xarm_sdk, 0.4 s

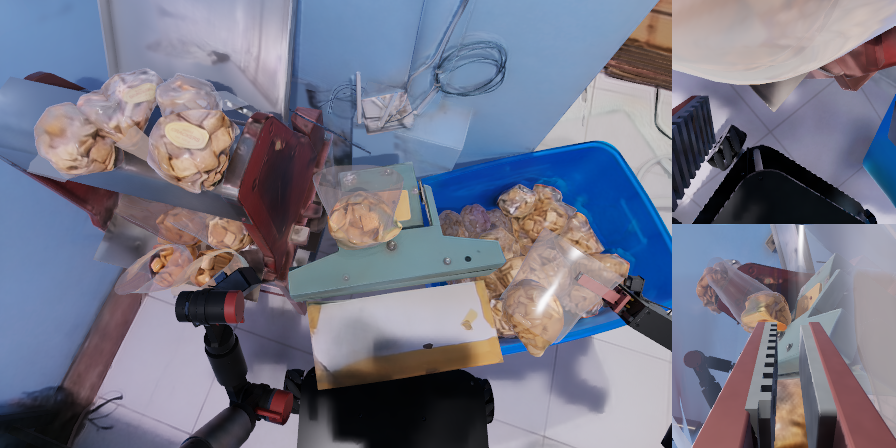R 396 -304 143, 51 86 5, 50 -25 -83, 8. L 389 389 -41, 28 -3 -96, 59 -78 20, 70. Camera 211 132 895, 35 4 -94, 4 -100 -3
right.set_servo_cartesian([395.9, -304.0, 143.2, -86.5, -33.9, -33.0])
right.set_gripper_position(97)
left.set_servo_cartesian([388.6, 389.2, -40.6, 168.1, -11.6, 39.5])
left.set_gripper_position(850)

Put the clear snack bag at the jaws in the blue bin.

right.set_servo_cartesian([486.6, -371.9, 61.3, -100.7, -40.0, -37.1])
right.set_gripper_position(28)
left.set_servo_cartesian([388.6, 389.2, -40.6, 168.1, -11.6, 39.6])
